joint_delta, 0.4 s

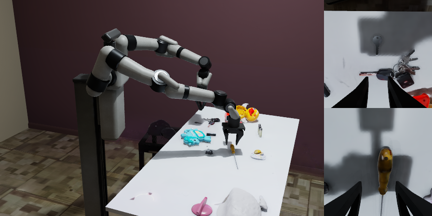R joints -62 -2 -37 -28 -40 5 -80, 651 -111 45, -3 0 -100, 99 15 -3, 44. L joints -74 44 -70 -77 -60 -72 -34, 482 214 97, 0 0 -100, 22 97 0, 25. Torso joints 694. Base. Camera 593 -1749 807, -16 93 -34, 99 17 0

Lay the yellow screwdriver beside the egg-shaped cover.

R412488433568597482502501 L500500500500500500500501 B500500500
